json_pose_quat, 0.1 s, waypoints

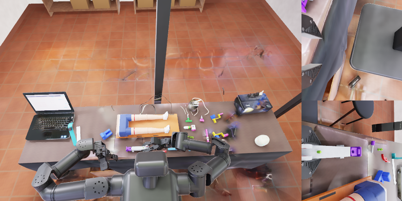R 296 41 28, 0 76 -65, 100 0 -1, 26. L 206 279 47, -4 -22 -98, -23 95 -20, 55. Camera -82 -1 1339, 53 -2 -84, -4 -100 0
{"right": {"position": [0.296, 0.041, 0.028], "rotation": [0.299, -0.643, -0.640, -0.294], "gripper": 0.026}, "left": {"position": [0.206, 0.279, 0.047], "rotation": [0.032, 0.115, -0.987, 0.105], "gripper": 0.055}}

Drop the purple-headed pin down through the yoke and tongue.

{"right": {"position": [0.296, 0.041, 0.029], "rotation": [0.300, -0.642, -0.641, -0.295], "gripper": 0.015}, "left": {"position": [0.221, 0.297, 0.049], "rotation": [-0.037, 0.049, -0.997, 0.055]}}
